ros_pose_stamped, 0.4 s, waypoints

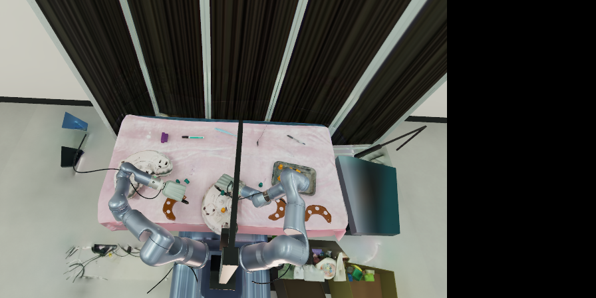R 352 14 79, -32 20 -93, 56 83 -2, 17, tips -19 97 114, -36 116 137, -40 79 98, -51 82 79, -68 78 74. L 289 246 121, -1 0 -100, -31 -95 0, 98, tips -8 64 138, 3 153 140, 15 78 86, 28 81 72, 46 79 68. Camera -146 24 1382, 51 0 -86, 4 -100 3
right_pose: {position: {x: 0.3518, y: 0.0141, z: 0.0787}, orientation: {x: -0.288, y: -0.938, z: -0.048, w: 0.186}}
right_gripper: {position: 0.0172}
right_thumb: {thumb_x: -0.0185, thumb_y: 0.0970, thumb_z: 0.1144}
right_index: {index_x: -0.0359, index_y: 0.1162, index_z: 0.1373}
right_middle: {middle_x: -0.0398, middle_y: 0.0786, middle_z: 0.0977}
right_ring: {ring_x: -0.0505, ring_y: 0.0824, ring_z: 0.0787}
right_little: {little_x: -0.0682, little_y: 0.0779, little_z: 0.0738}
left_pose: {position: {x: 0.2895, y: 0.2463, z: 0.1208}, orientation: {x: -0.987, y: 0.158, z: 0.003, w: 0.001}}
left_gripper: {position: 0.0978}
left_thumb: {thumb_x: -0.0079, thumb_y: 0.0641, thumb_z: 0.1377}
left_index: {index_x: 0.0035, index_y: 0.1535, index_z: 0.1400}
left_middle: {middle_x: 0.0148, middle_y: 0.0776, middle_z: 0.0862}
left_ring: {ring_x: 0.0275, ring_y: 0.0806, ring_z: 0.0722}
left_little: {little_x: 0.0460, little_y: 0.0788, little_z: 0.0682}

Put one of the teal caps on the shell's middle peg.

right_pose: {position: {x: 0.3195, y: 0.0209, z: 0.0787}, orientation: {x: -0.233, y: -0.954, z: -0.034, w: 0.188}}
right_gripper: {position: 0.0084}
left_pose: {position: {x: 0.2902, y: 0.2463, z: 0.1214}, orientation: {x: -0.987, y: 0.159, z: 0.004, w: 0.001}}
left_gripper: {position: 0.1030}
left_thumb: {thumb_x: -0.0079, thumb_y: 0.0649, thumb_z: 0.1374}
left_index: {index_x: 0.0036, index_y: 0.1529, index_z: 0.1402}
